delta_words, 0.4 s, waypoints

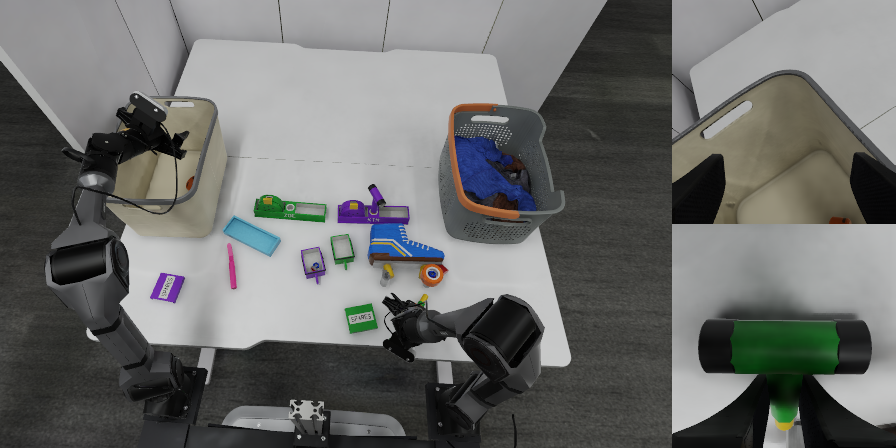R 226 955 298, 27 87 41, -84 1 55, 18. L -381 689 672, 22 49 84, 82 38 -44, 72. Camera 973, 2 86 51, 100 -2 0

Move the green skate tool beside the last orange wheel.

R left 1 down 1 near 2 tipnear 1 open 18 L down 2 tipaway 0 close 1
